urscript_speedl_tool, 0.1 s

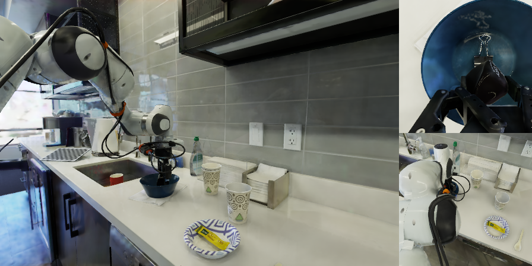R -161 311 857, 0 100 -2, -44 2 90, 59. Camera 359, 0 10 100, 100 0 0

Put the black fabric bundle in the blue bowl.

speedl(in_tool([0.000, 0.001, 0.034, 0.00, 0.00, 0.00]), a=5)
rq_move(197)
